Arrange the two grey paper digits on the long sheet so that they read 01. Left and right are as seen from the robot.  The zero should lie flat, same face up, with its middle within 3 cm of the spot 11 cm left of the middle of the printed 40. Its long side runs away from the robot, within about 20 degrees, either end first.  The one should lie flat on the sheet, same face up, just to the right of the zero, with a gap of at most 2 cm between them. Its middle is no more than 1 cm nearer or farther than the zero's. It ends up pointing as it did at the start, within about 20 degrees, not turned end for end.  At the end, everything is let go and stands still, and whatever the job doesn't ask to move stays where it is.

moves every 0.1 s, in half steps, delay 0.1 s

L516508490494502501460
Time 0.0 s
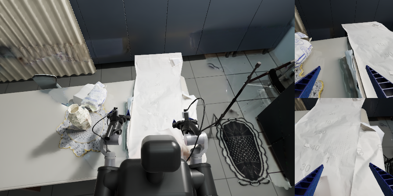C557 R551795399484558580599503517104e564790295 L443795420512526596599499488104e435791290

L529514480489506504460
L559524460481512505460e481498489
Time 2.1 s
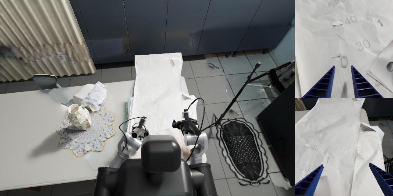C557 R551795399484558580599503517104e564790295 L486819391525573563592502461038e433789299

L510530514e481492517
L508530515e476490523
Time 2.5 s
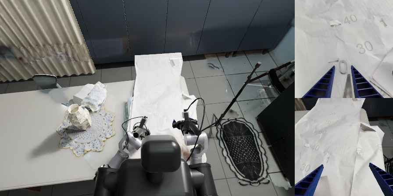C557 R551795399484558580599503517104e564790295 L488824393527573563592501460038e431788302

L500518502
L500514500e485494508
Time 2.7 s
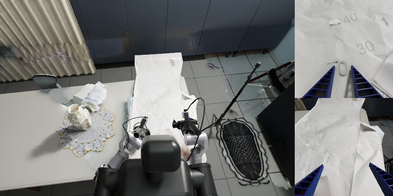C557 R551795399484558580599503517104e564790295 L488826394527573563592501460038e430788302

L500508498500502502475e480492511
L499508496498502502475
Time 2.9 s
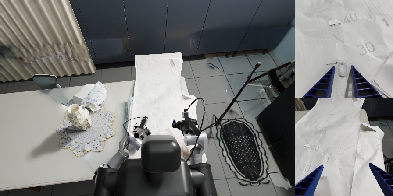C557 R551795399484558580599503517104e564790295 L488826395527572564591502460027e429787303

L501508494498500500487
L499508494498500500495
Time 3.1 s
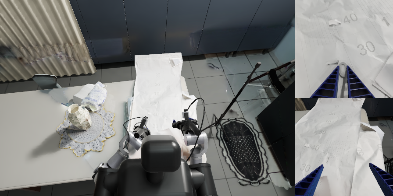C557 R551795399484558580599503517104e564790295 L489826395527572564591502459019e429787304

L499502494498500502495
L497494495498500502495e488492512
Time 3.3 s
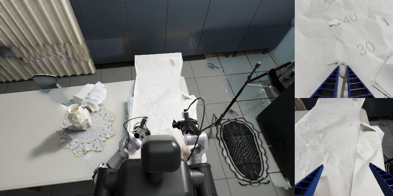C557 R551795399484558580599503517104e564790295 L489826394527572564591502460019e428787304

L495480503498500500505e485488522
L494468515
